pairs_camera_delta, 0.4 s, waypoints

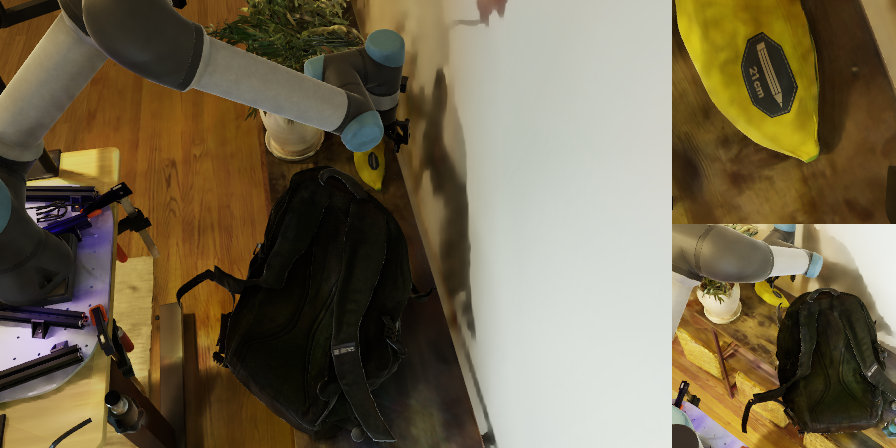R 95 -184 1204, 0 53 85, 97 22 -14, 85. Camera 1333, 0 -57 -82

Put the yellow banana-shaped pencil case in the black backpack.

position x=-8 y=-12 z=+25 rotation rx=+3.3 ry=-6.5 rz=-11.0 grip=+1
